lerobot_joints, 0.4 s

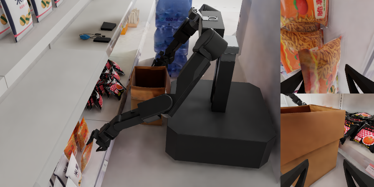R joints -25 56 81 -47 -31 31 -69, 323 -393 254, 57 81 -17, 82 -57 -1, 64. L joints 39 -34 -42 36 -41 -24 5, 573 448 230, 65 4 -76, -76 -2 -65, 62. Camera 155 1563 1371, 12 -82 -56, -99 -14 0
{"right_j1.pos": -25.0, "right_j2.pos": 56.0, "right_j3.pos": 81.3, "right_j4.pos": -47.0, "right_j5.pos": -30.8, "right_j6.pos": 31.3, "right_j7.pos": -69.1, "right_grip.pos": 64, "left_j1.pos": 39.3, "left_j2.pos": -33.7, "left_j3.pos": -42.1, "left_j4.pos": 36.1, "left_j5.pos": -40.7, "left_j6.pos": -24.4, "left_j7.pos": 4.9, "left_grip.pos": 62}

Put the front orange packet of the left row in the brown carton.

{"right_j1.pos": -25.0, "right_j2.pos": 56.0, "right_j3.pos": 81.3, "right_j4.pos": -47.0, "right_j5.pos": -30.8, "right_j6.pos": 31.3, "right_j7.pos": -69.1, "right_grip.pos": 65, "left_j1.pos": 38.1, "left_j2.pos": -35.8, "left_j3.pos": -42.0, "left_j4.pos": 36.3, "left_j5.pos": -40.5, "left_j6.pos": -24.4, "left_j7.pos": 9.7, "left_grip.pos": 52}
